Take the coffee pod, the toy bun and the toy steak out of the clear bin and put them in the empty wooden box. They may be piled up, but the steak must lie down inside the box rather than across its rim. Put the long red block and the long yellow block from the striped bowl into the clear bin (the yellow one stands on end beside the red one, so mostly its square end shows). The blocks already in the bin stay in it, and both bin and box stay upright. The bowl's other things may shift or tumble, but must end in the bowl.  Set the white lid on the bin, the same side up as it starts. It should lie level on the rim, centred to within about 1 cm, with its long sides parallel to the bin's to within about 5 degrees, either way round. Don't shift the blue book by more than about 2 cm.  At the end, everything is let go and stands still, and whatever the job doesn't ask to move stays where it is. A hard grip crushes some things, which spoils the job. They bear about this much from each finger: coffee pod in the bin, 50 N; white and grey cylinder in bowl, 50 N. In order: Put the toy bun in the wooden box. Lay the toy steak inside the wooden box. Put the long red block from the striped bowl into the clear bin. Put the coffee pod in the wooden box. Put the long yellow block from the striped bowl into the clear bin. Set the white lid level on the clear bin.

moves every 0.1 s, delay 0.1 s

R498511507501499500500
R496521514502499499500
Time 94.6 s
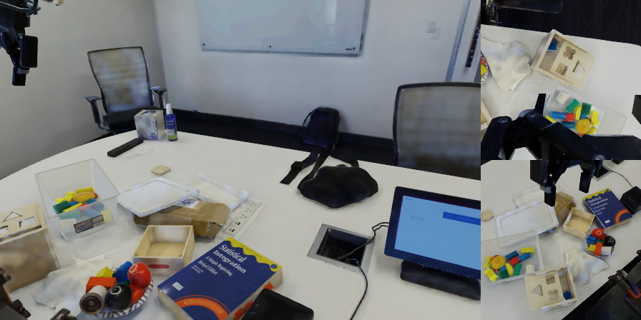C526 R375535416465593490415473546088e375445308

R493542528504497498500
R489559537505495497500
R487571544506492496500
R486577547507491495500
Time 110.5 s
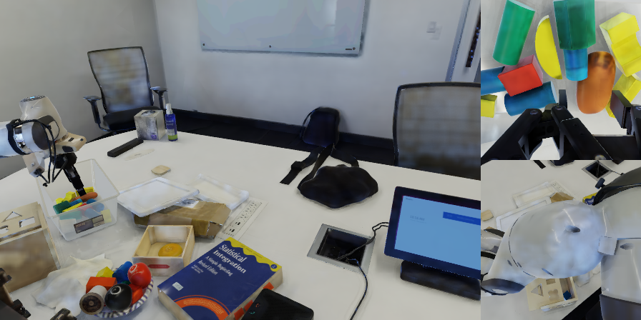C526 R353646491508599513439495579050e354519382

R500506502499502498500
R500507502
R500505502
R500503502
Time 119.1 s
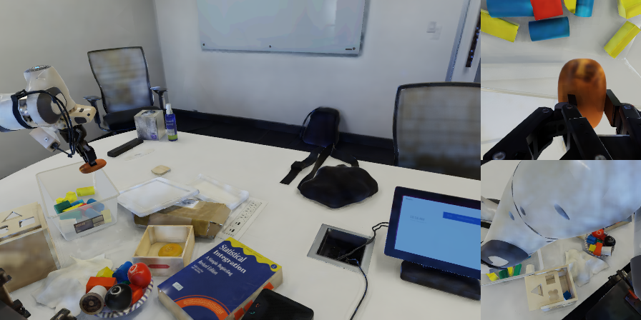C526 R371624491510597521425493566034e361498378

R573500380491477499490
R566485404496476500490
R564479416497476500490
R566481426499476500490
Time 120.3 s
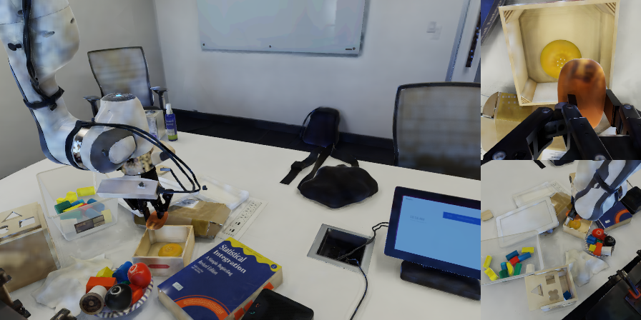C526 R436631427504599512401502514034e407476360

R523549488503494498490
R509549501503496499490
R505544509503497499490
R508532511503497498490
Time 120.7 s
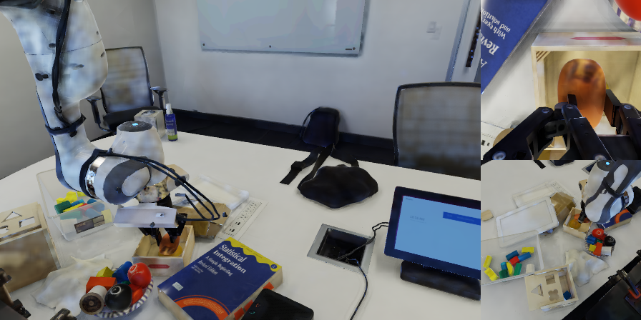C526 R444646418503599512400502508034e417486360

R511521510503498497490
R513508509502498497490
R512501507502498497490
R510499505501498498516
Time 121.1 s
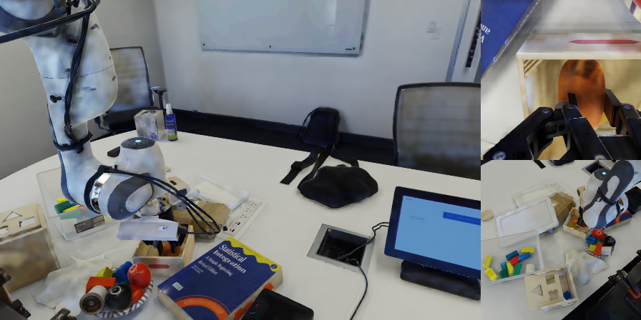C526 R444653419502599514400501508033e420493363

R509499503501498498516
R509499503501498498516
R509498503501498498508
R509497502
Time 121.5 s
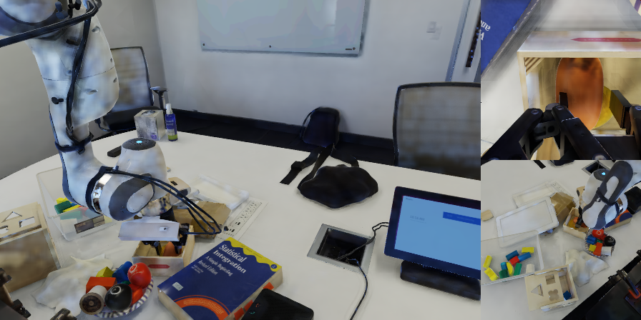C526 R444654420503599514400502507049e420494364

R508496501
R506497499
R503498499
R501498499
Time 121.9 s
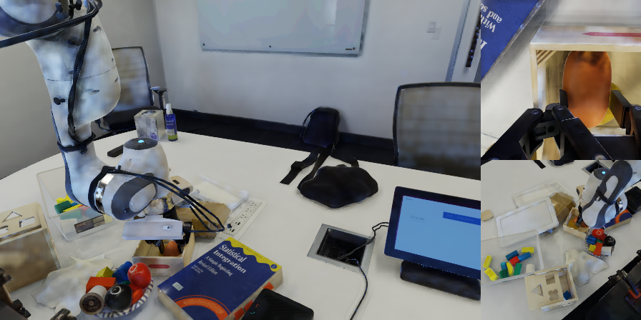C526 R446654420504599515400503506049e420494364

R500498499
R499498499
R499499499
R499499499
R499499499
R499499499
R499499499
R499499499
R499499499
R499499499
R499499499
R499499499
R499498499
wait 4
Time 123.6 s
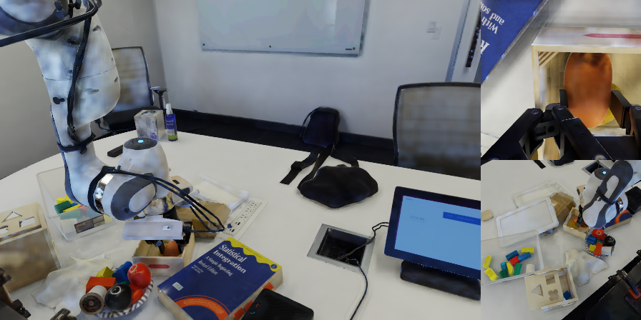C526 R446654420504599515400503506049e420494364

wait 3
R500489499
R500477498
R495463492499500501500
R490452486498499502500
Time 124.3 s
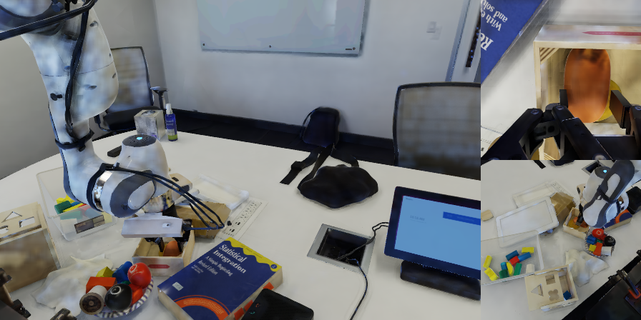C526 R446651420505599515400504506049e419491362

R472451467494498505522
R457453451492497508522
R443461437491496511518
R438467429490495512509
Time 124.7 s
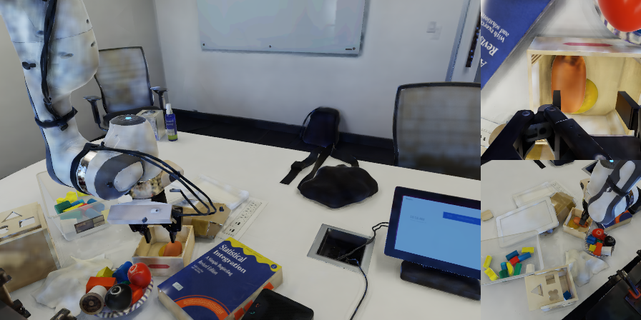C526 R440639413501599511400501504065e415479356

R440475430491494511500
R445480434492495509500
R455491449495496507500
R464500461497497505500
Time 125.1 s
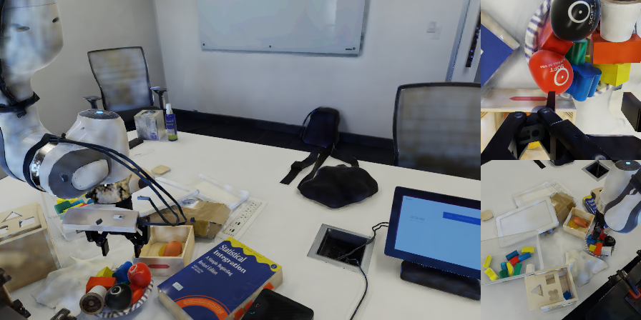C526 R424633395492600502400492501071e412469347

R478509479499498503500
R489516493
R497514503
R501512507
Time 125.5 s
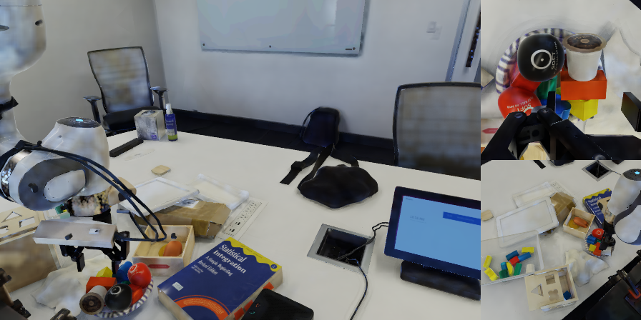C526 R414634383488599498401488499071e411467346

R503509508
R504507509
R505506509
R504505508
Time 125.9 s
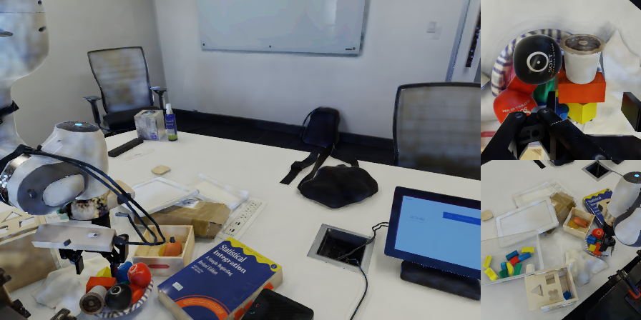C526 R414636383488599499401488499071e412468347

R503505506
R502503504
R500502502
hold
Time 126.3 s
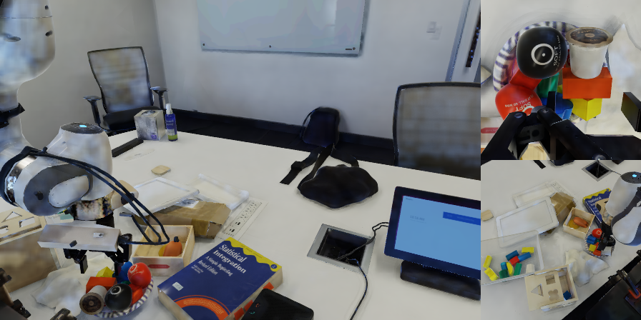C526 R415637385488599499401488498071e413470348

hold
R500498499
R500498499
R500498499
R500498499
R500498499
R500498499
R500498499
R500498499
R500498499
R500498499
R500498499
R499498499
R499498499
R499499498
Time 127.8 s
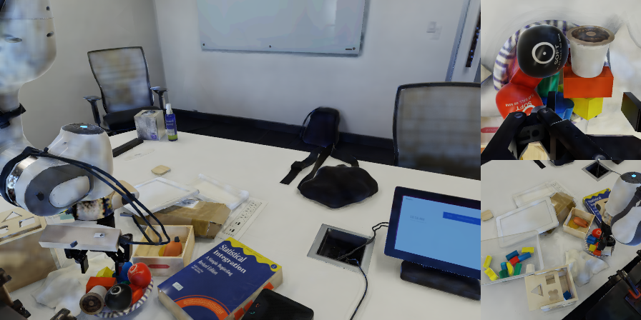C526 R415637385488599500401488498071e413470348

hold
hold
hold
hold
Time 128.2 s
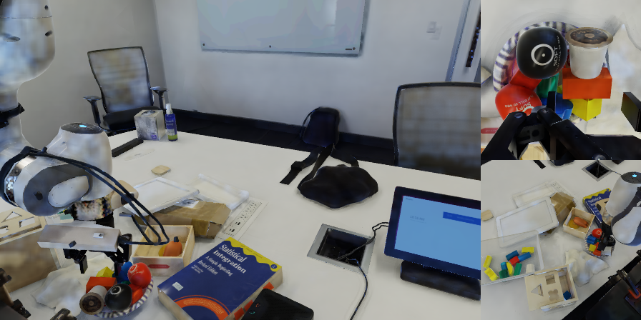C526 R415637385488599499401488498071e413470348

hold
R499502501500498500500
R498503501500495500500
R498506501500496500500
R498509501500497500500
R498512500
R499513500
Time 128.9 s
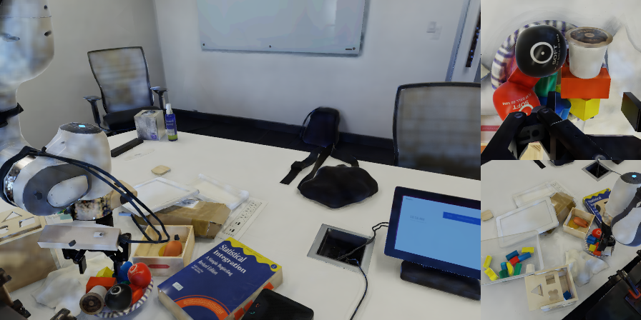C526 R414637385488599499401488495071e413470348

R499515500
R499516501
R499518502
R500516503
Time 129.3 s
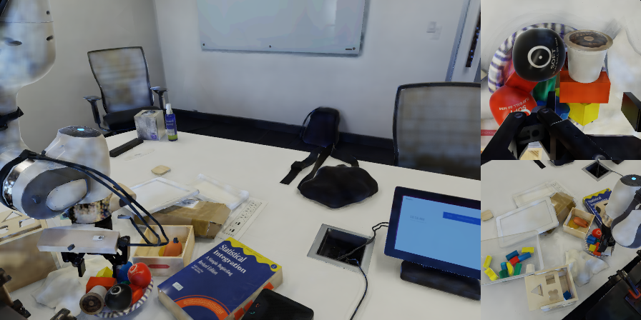C526 R414639384488599499401488495071e413471349

R500517504
R501518505
R501519505
R501518505
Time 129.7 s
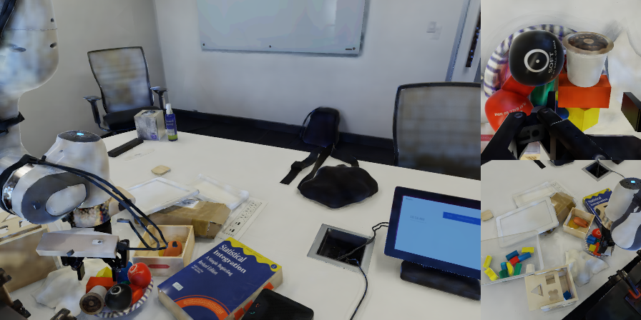C526 R413641384488599499401488495071e414473351

R501518505
R501519504
R501519504
R501518504
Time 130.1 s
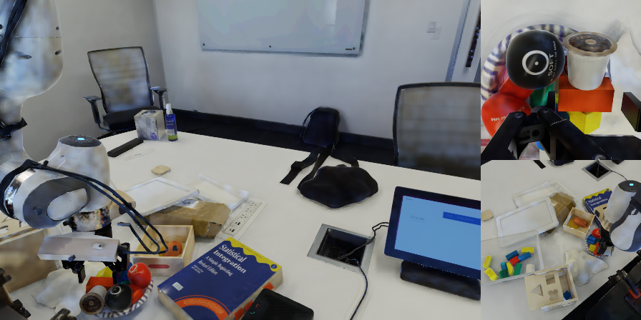C526 R413643384488599499401488495071e415475353

R501515505
R502513505
R502511505
R502510504
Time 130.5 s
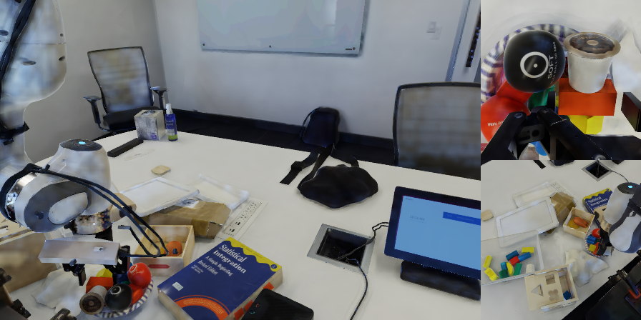C526 R413645384488599499401488495071e415477354

R502510504
R501509503
R500507502500499500460
R500504501500499500460
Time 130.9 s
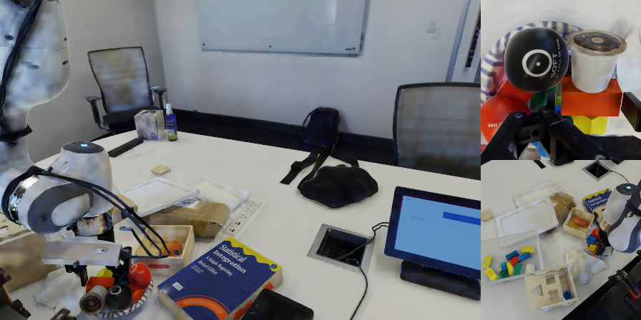C526 R413646385488599499401488495069e416478355

R500501501500499500460
R500499500500500500460
R499499500500500500460
R499499499500500500460
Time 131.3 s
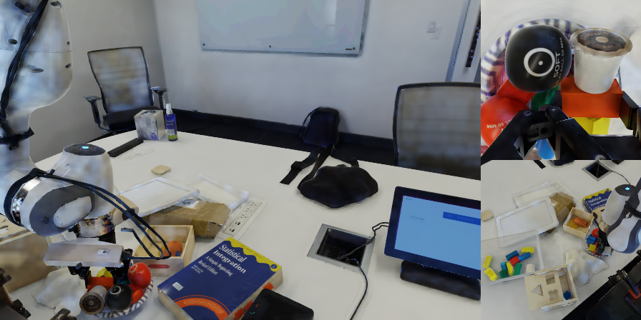C526 R413647385488599499401488494059e416479356

hold
hold
hold
hold
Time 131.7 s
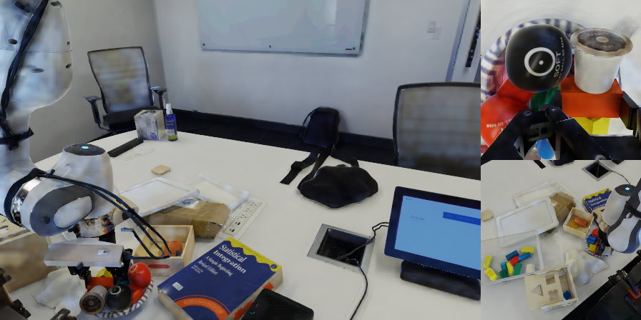C526 R413647385488599499401488494059e416479356

hold
hold
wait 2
R499486499
R499473499
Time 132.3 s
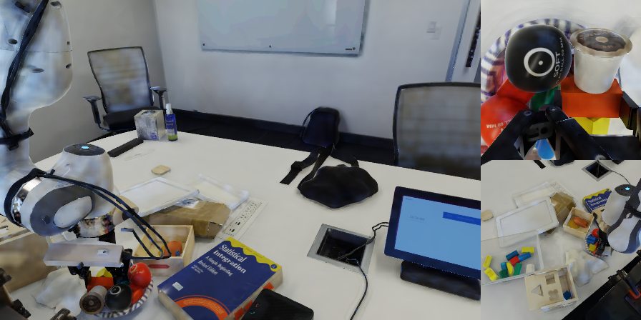C526 R413647385488599499401488494059e416478355

R496455506500502500490
R493439511500503500490
R482435530499507501490
R474436546499511500490
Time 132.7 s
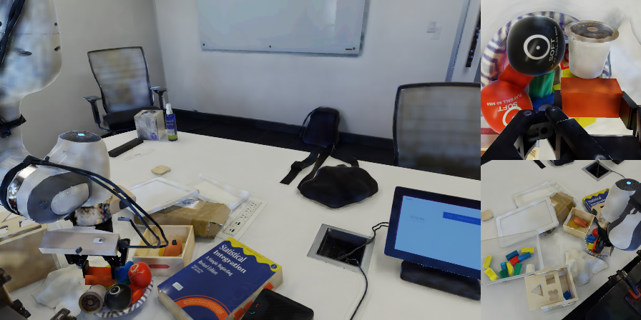C526 R412639388488599500401488496059e412473352

R466446559499515500490
R460457568499517501490
R457468574499519501490
R457476578499521502490
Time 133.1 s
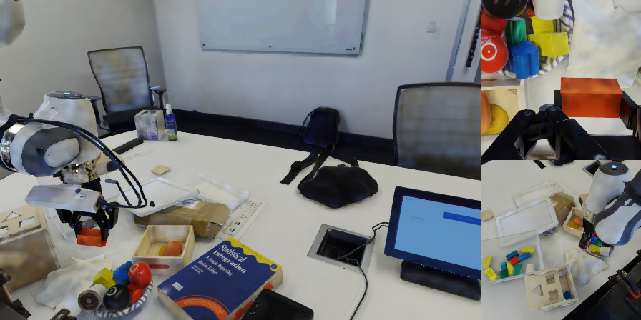C526 R403625406490599503401489510059e401464348

R458483579498523502490
R461488580498524502490
R462495582498525503490
R461501583498525503490
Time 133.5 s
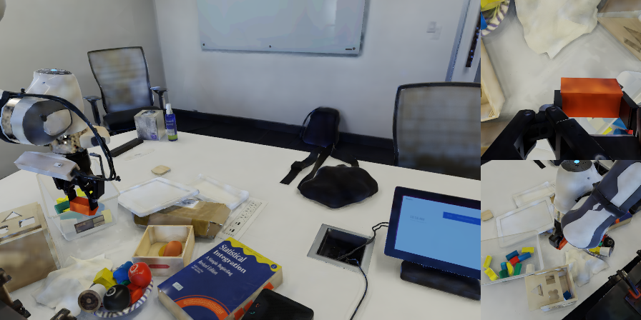C526 R390618429491599506406490531059e391465354

R461507584498525503490
R461511584498525503490
R460516585498525503490
R459520585498524503490
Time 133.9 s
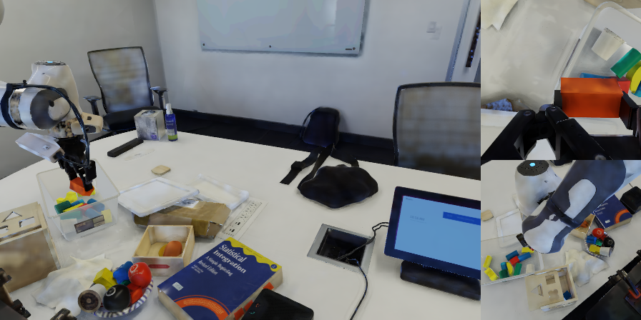C526 R378617452492599509416489553059e383472364

R459527585498522503490
R459533585498521503490
R462544581498519503490
R463552578498518503490
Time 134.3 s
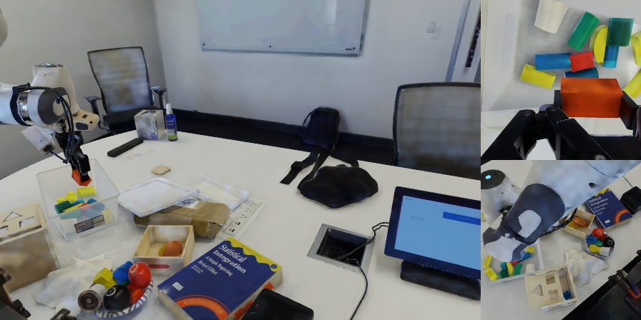C526 R367623474494599510430488570059e374487374

R470561564498513503490
R476567552498510503490
R485562535499506503490
R491553523499504503490
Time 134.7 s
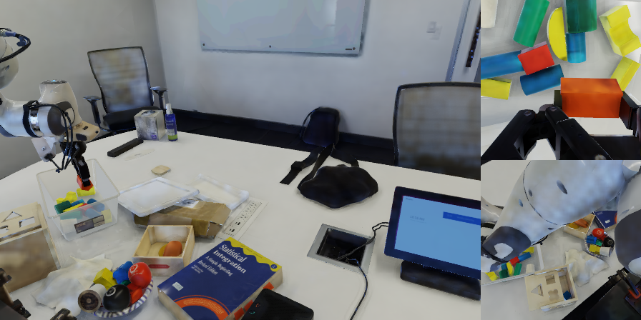C526 R359638490495599510440489579059e369510383

R493539514499502503490
R494526510499501503490
R493513507498501504490
R493504505498501504490
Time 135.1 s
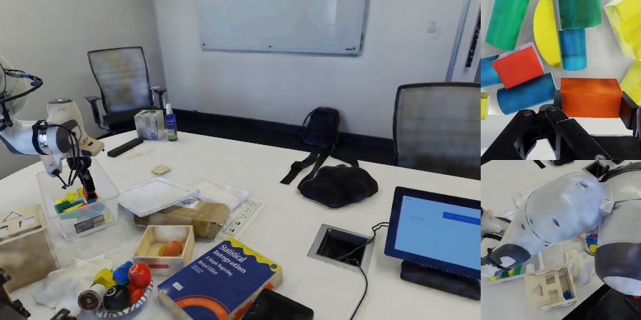C526 R359650494496599511441489580059e368525385

R494503501498501504514
R494503499498501503512
R494502499497501503512
R494502499498501503505
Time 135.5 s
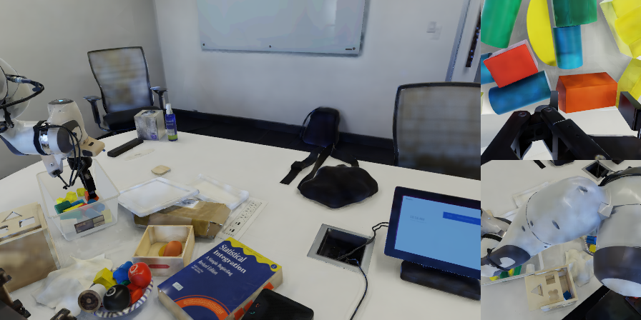C526 R358651495496599511441488580068e368528385

R495502499498501503500
R497502499
hold
hold
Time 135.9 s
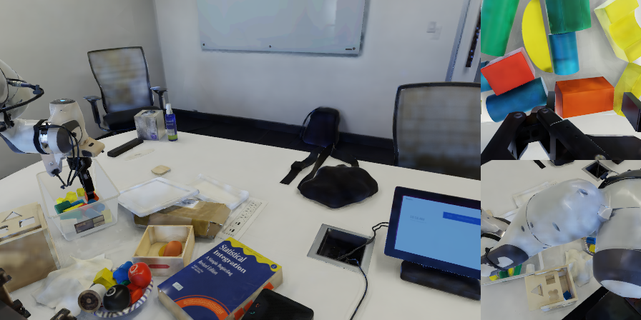C526 R357652495493599510443488581071e368529385

hold
hold
hold
hold
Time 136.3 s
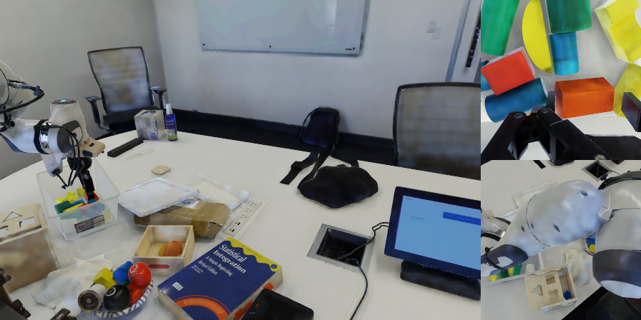C526 R357652495493599509442488581071e368529385

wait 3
R501487499
R501474498
R499465490497501500500
R496459480493501500500
R501464452481504501490
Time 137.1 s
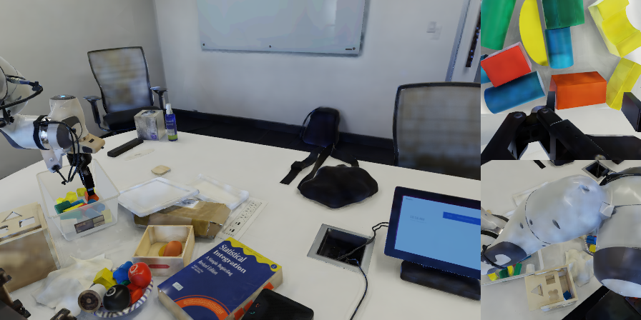C526 R357649496493599510442488581071e368528385

R506470429472507502490
R514479414466509502493
R520486408464511502500
R516497418473509501500
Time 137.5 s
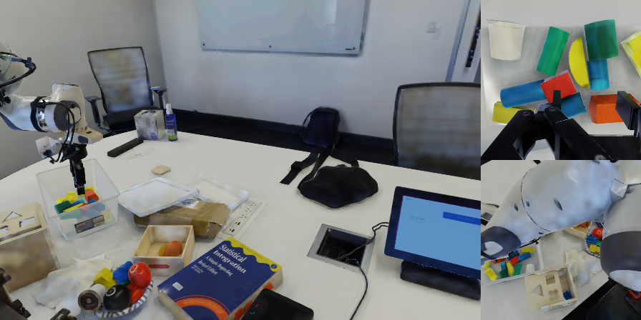C526 R357640482491599487444506583061e368518384

R509505429482508500500
R501512449491506499500
R496513462495504499500
R495507478498503499500
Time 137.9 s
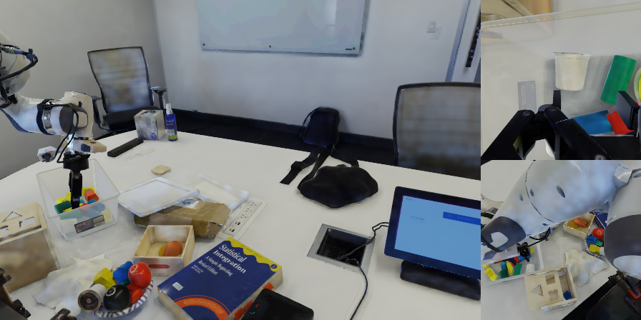C526 R362643460488592464449526582061e371514384

R496501488500503499500
R497496494501503499500
R497494497502503499500
R497494498502503499500
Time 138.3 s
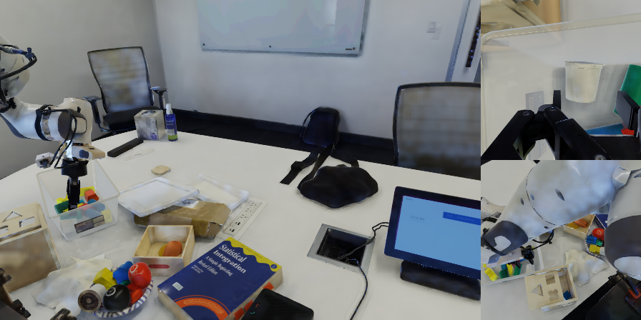C526 R361646456488592462449528581061e370514384

R497495497502503499500
R497496496
R498498494
R499500495
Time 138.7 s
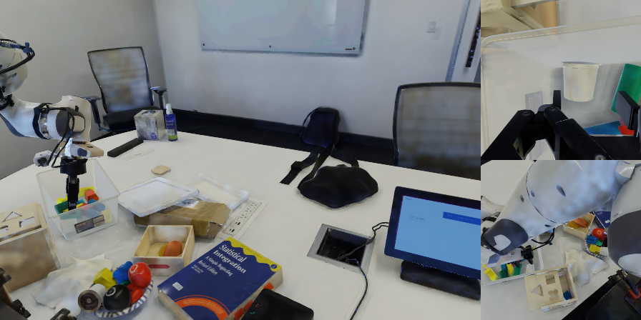C526 R361644457488592464451526583061e370511384

R500501497
R501501499
R502501501
R502501502
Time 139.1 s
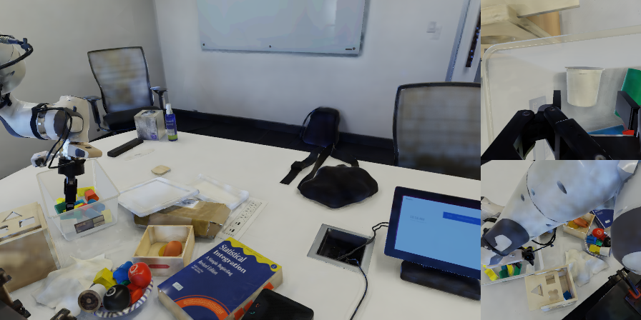C526 R360644455488592464452527583061e370510383

R502501502
R502501502
R502501502
R502501502
R501501502
R500501502
R500501502
R500501502
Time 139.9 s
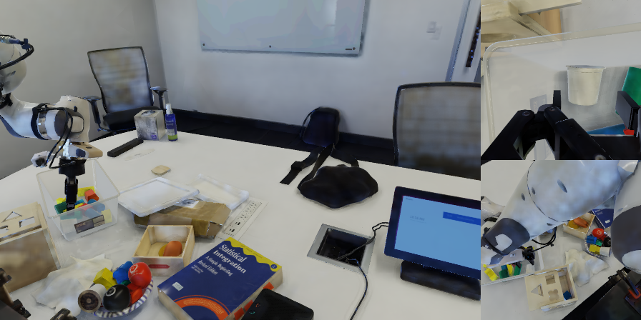C526 R361644455488592464452527583061e371510383

hold
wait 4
R500503500499499500500
R500503499499498500500
R499505498
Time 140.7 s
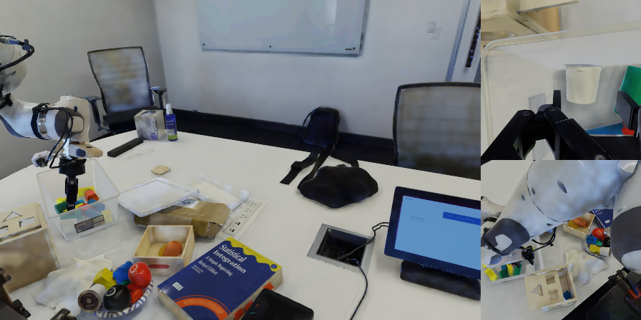C526 R361644456488593464451526583061e371510383

R499507496
R499507495
R499508495
R499508496
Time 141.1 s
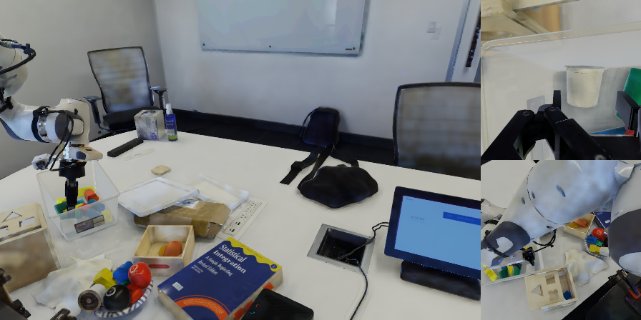C526 R361647455489592463451527583061e370512384

R499508497
R499509498
R498509498
R498510498
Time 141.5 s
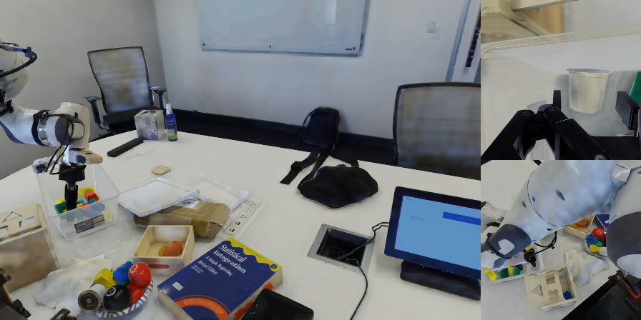C526 R360649453489592462451528582061e370513384

R498510498
R499510498
R499509498
R499509498
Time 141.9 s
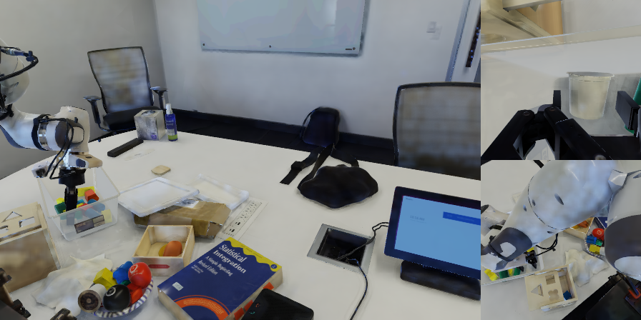C526 R360652452489592462451528582061e370514384

R499509498
R498510497
R498510497
R499507498
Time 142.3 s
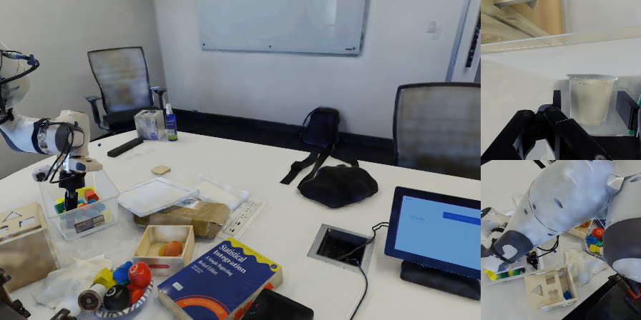C526 R360654452489592462451528582061e370516384

R499504499
hold
hold
hold
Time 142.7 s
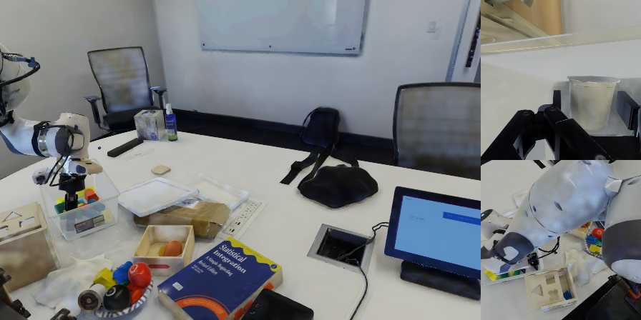C526 R360656451489592462451528582061e370517384

hold
hold
hold
R501499498500499500460
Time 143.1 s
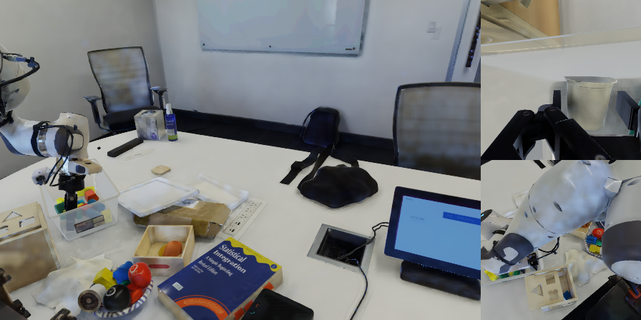C526 R359656452489592463450527582061e370517384

R501499498500500500460
R501499498500500500460
R501499498500500500460
R501499498500500500460
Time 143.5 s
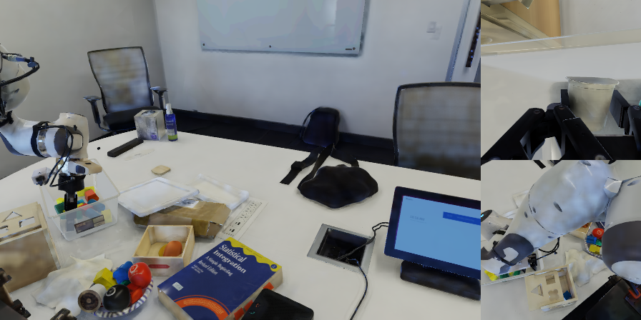C526 R359656452489592463449527582047e370517384

R501499498500500500460
R501499498500500500460
R501499499
hold
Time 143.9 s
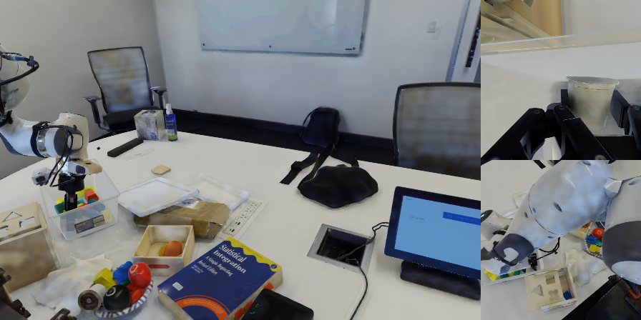C526 R359656451489592463449527582047e370516384

hold
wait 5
R500492503
R501486506
R502479508
